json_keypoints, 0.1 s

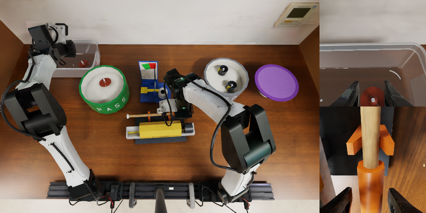R 314 -93 73, 0 -8 -100, 100 6 -1, 39. L 614 422 160, 80 2 -60, 0 -100 -2, 27. Camera 43 1 785, 39 1 -92, 1 -100 0
{"right": {"points": [313.8, -82.7, 192.2, 284.1, -94.5, 72.9, 342.9, -90.9, 72.4]}, "left": {"points": [518.8, 419.8, 232.1, 614.5, 398.3, 159.2, 614.3, 445.0, 160.1]}}

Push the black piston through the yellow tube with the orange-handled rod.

{"right": {"points": [313.6, -82.8, 191.9, 284.2, -94.6, 72.6, 342.5, -91.1, 72.1]}, "left": {"points": [518.9, 419.5, 232.3, 614.5, 398.4, 159.3, 614.3, 444.5, 160.2]}}
